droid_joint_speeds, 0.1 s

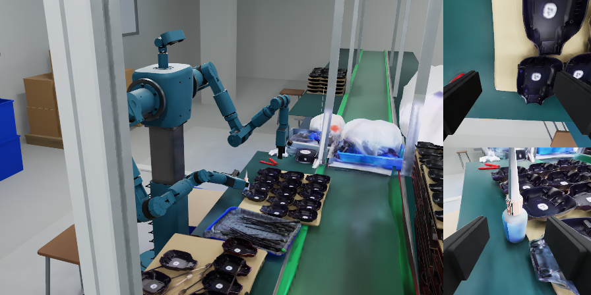R joints 117 -87 5 89 -3 -28 -146, 328 126 66, 33 84 -43, 93 -37 -1, 55. L joints -116 -87 106 -109 -12 134 -23, 456 431 123, -1 2 -100, 3 -100 -2, 72. Camera 850 -1618 913, -32 88 -34, 94 34 0

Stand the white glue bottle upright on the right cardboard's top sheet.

[0.00, -0.26, 0.00, -0.45, -0.05, 0.20, 0.00, 0.25, 0.00, 0.00, 0.00, 0.00, 0.00, 0.00, 0.00, 0.00]
